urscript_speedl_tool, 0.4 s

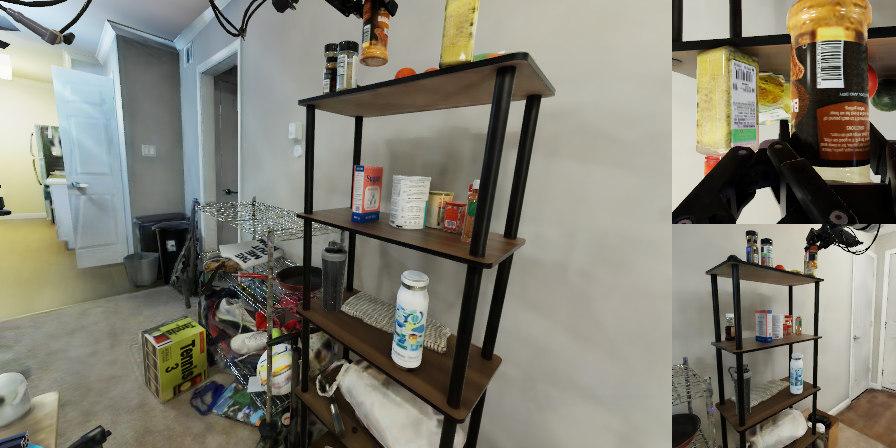R 74 -278 582, 76 39 52, -56 -2 83, 53. Camera 167, 1 22 98, 100 -4 0

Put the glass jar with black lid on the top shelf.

speedl(in_tool([-0.051, 0.007, 0.122, -0.01, 0.00, 0.00]), a=5)
rq_move(220)
